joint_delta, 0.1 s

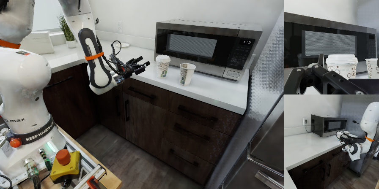R joints 27 30 -12 -144 -137 76 1, 595 -39 131, 83 -41 38, -44 -90 -1, 87. Camera -44 -509 405, 66 51 -55, 62 -78 2

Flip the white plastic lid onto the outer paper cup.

done
